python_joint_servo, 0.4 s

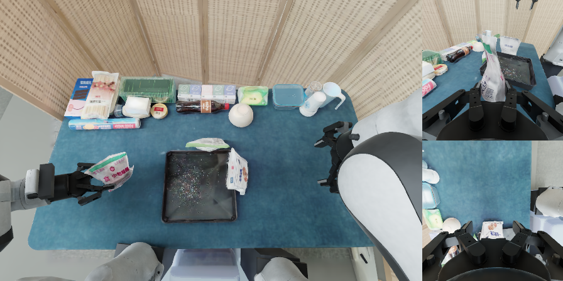R joints 0 -41 0 -153 1 113 45, 336 -246 317, 3 2 -100, -100 1 -2, 85. L joints -3 12 61 -152 -55 93 118, 271 357 141, 36 -84 -40, -90 -42 8, 44. Camera 206 14 744, 36 3 -93, 9 -100 0
right.servo_j([0.000, -0.714, -0.001, -2.668, 0.018, 1.976, 0.792])
right.gripper.move(0.085)
left.servo_j([-0.059, 0.205, 1.070, -2.660, -0.952, 1.623, 2.055])
left.gripper.move(0.044)

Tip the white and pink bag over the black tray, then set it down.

left.servo_j([0.059, 0.379, 0.964, -2.601, -1.053, 1.583, 2.238])
left.gripper.move(0.004)
